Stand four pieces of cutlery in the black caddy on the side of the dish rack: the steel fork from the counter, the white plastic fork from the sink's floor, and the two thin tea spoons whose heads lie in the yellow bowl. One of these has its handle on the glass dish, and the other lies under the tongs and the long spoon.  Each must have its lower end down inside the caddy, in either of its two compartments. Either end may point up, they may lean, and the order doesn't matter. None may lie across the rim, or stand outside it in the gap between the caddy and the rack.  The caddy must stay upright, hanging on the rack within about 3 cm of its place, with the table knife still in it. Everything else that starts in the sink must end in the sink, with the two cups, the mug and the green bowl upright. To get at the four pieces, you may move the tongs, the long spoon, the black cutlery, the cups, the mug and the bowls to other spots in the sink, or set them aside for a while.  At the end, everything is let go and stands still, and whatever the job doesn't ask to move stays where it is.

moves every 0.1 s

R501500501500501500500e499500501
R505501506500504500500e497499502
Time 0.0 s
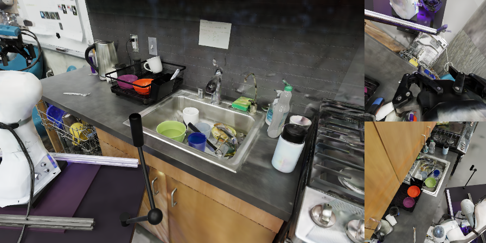C533 R322572464488598487401486490088e362485359

R511502512500509500500e493498505
R520503521500515500500e488497509
R529503530500521500500e484496514
R537504537500526501500e481494519
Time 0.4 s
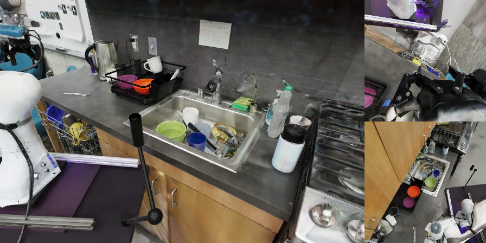C533 R329573469486598489401487504088e360485360

R544505543500531501500e479493525
R552505547500536501500e478493530
R561506549499540502500e479492536
R571507548499544502500e482492541
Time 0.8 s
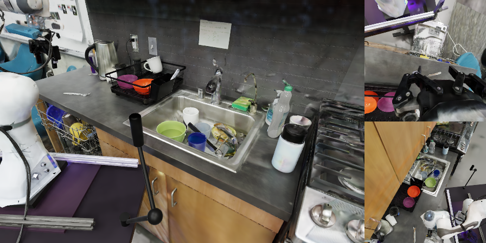C533 R347576481483598495409486539088e354483367

R582508547499547503500e486493545
R592509543499550503500e492493547
R602510536499552504500e499494549
R611510528500554505500e506495549
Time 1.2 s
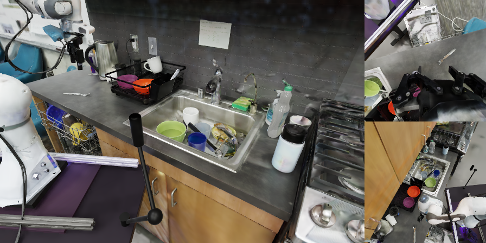C533 R377579491481598504440485578088e351482379

R618511519500556506500e514496548
R625512508501557506500e521497545
R629513496501558506500e528499541
R631514483502558507500e535500536
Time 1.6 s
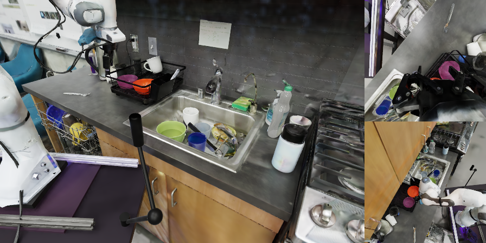C533 R416584489482597516494483598088e356481390

R630514470503559507500e540501529
R628514458504558507500e544503522
R623513446504557507500e546504514
R617513436505556507500e547505507
